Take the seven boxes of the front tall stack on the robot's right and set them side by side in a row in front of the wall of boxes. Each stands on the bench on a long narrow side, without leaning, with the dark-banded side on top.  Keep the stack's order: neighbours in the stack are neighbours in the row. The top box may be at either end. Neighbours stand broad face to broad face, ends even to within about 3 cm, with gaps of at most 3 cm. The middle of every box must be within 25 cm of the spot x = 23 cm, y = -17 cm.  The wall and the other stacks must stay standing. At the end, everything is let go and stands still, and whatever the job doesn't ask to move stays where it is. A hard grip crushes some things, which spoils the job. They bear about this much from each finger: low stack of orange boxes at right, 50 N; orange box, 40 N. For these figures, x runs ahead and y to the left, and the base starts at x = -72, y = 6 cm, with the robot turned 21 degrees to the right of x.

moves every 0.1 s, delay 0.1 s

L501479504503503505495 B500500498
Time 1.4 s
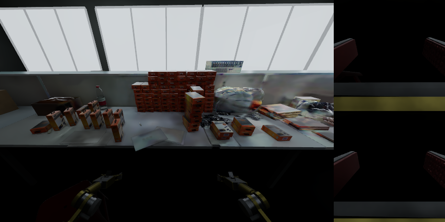C527 R609707380502567574600500497084e610650238 L400705383502565576600499498085e390650241 E500526

R499498501 L502458507506507511495
R499498501 L503451508508508513494
L503451507507508513500
L504452507507507513495
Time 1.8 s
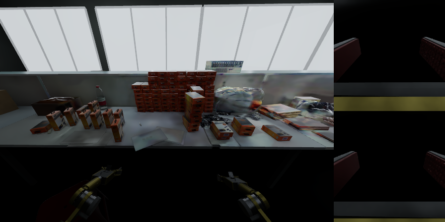C527 R609707379502567574600500497084e610650238 L401688386500559581598515490078e388650241 E500526

L505451507507507513500
L506451507507507513494
L506450508507506514500
L507451507506505514494
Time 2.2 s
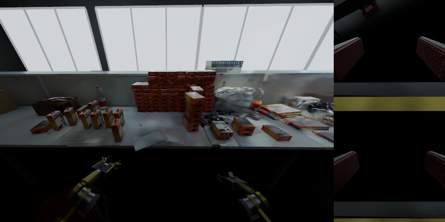C527 R609707379502567574600500497084e610650238 L403667389497550587592536483072e385649244 E500526

L509451508507505514500
L510451509507505515494
L511452509506505515500e493495525
L513451510506505515495e494494529
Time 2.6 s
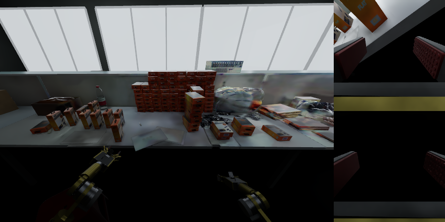C527 R609707379502567574600500497084e610650238 L407646393493540591580557481065e384648252 E500526

L514452510506504516500
L515452511506503515494
L516452511506503515500
L517453512506503516494
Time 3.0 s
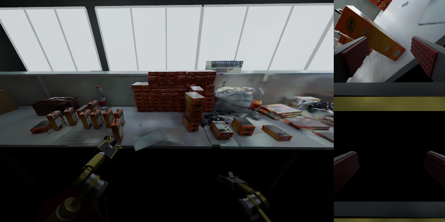C527 R609707379502567574600500497084e610650238 L413626397490530595563575483058e384645265 E500526

L518454512506502516500
L519454513505502516495
L520455513505502516500
L521454514505501517495
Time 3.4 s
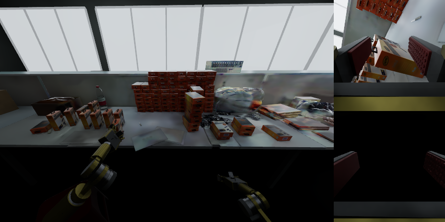C527 R609707379502567574600500497084e610650238 L420606402487519597543590488052e388640280 E500526

L521455514505500517500
L522455514505500516494
L523456515505500517500
L523457515505499517494
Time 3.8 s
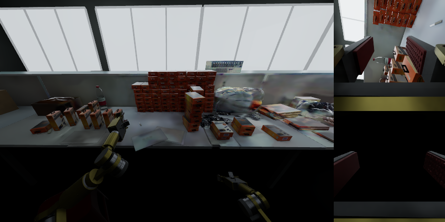C527 R609707379502567574600500497084e610650238 L429587408484508598518598495045e394631294 E500526

L523457515504498517500e524478524
L514475509502499509500e517489511
L504494503
hold
